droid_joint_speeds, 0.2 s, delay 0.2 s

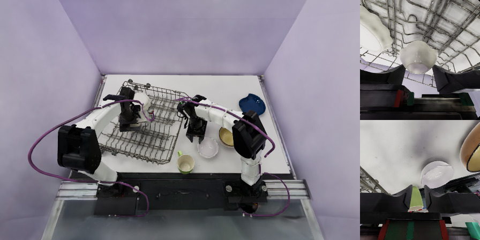R joints 42 115 90 -74 6 58, 227 -75 82, -4 -16 -99, -25 -95 17, 37. L joints -9 94 67 -53 -2 76, 322 293 98, 19 -1 -98, -98 -8 -19, 82. Camera -111 12 857, 51 0 -86, 0 -100 0

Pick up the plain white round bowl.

[0.00, 0.01, 0.00, 0.00, 0.00, -0.01, 0.59, 0.01, 0.00, 0.01, -0.01, 0.00, 0.00, 0.24]
